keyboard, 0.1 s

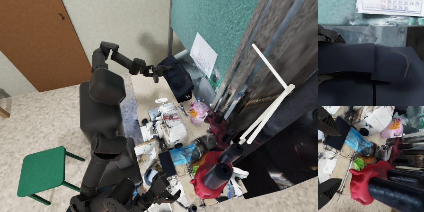R 72 886 169, 62 59 51, 64 -1 -77, 94. L 119 927 1033, 97 14 19, -14 99 -5, 34. Camera 1079, 0 81 58, 100 0 0

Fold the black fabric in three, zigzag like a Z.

L> d1 f4 i1 l2 x34
